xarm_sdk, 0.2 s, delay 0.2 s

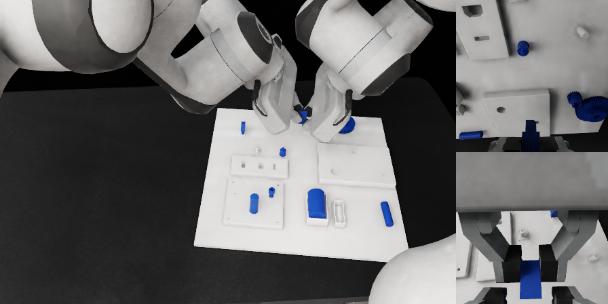R 548 -214 112, 14 47 -87, 96 -27 0, 30. L 556 -190 120, -17 -60 -78, 96 -27 0, 11. Camera -121 3 710, 70 -6 -71, -8 -100 0
right.set_servo_cartesian([548.2, -213.8, 112.0, 179.9, -29.3, 74.1])
right.set_gripper_position(325)
left.set_servo_cartesian([555.8, -190.3, 120.5, -180.0, 38.5, 74.6])
left.set_gripper_position(125)

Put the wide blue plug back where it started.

right.set_servo_cartesian([548.4, -214.5, 112.1, 179.9, -29.3, 74.1])
right.set_gripper_position(0)
left.set_servo_cartesian([555.2, -190.7, 120.4, -179.8, 38.6, 74.6])
left.set_gripper_position(384)
